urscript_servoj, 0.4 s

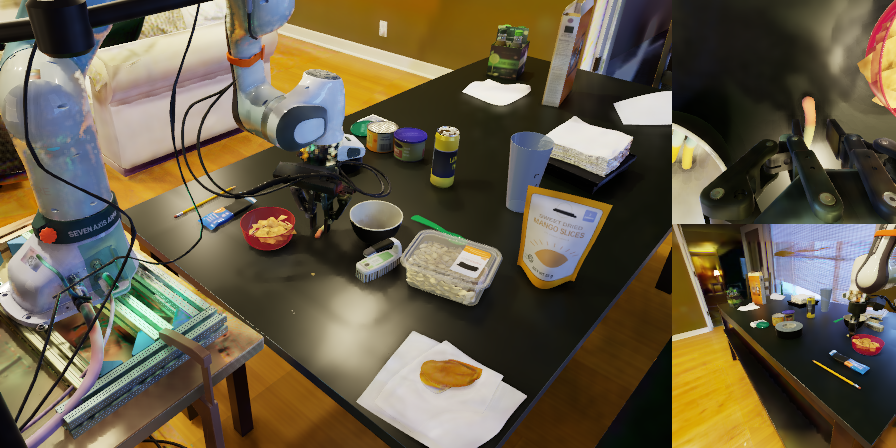R joints -26 31 6 -139 -14 169 -24, 438 -133 19, -2 2 -100, -29 96 2, 29. Camera -312 -816 716, 63 53 -57, 65 -76 0
servoj([-0.4485, 0.5383, 0.1017, -2.4300, -0.2372, 2.9492, -0.4168])
rq_move(170)

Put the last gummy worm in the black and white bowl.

servoj([-0.4292, 0.5581, 0.0774, -2.4285, -0.2712, 2.9970, -0.3762])
rq_move(167)
